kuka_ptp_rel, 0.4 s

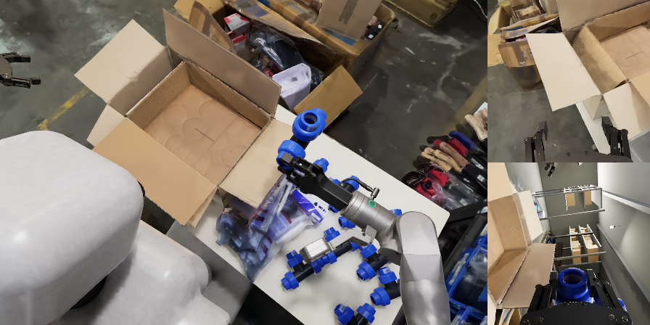R joints 73 87 -91 -108 -24 -60 -24, 327 -145 499, 10 100 -1, 9 0 100, 38. L joints 74 48 -85 -96 -46 21 -72, 256 551 419, 73 -37 -58, -46 -89 -1, 72. Camera 108 -176 1058, 30 18 -94, 50 -86 0

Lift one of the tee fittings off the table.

R: PTP_REL {A1 -0.21, A2 -0.02, A3 0.22, A4 0.03, A5 0.04, A6 -0.03, A7 0.00}
R: GRIP(0.0)
L: PTP_REL {A1 -3.57, A2 -0.31, A3 4.21, A4 0.00, A5 -1.21, A6 -0.53, A7 1.02}
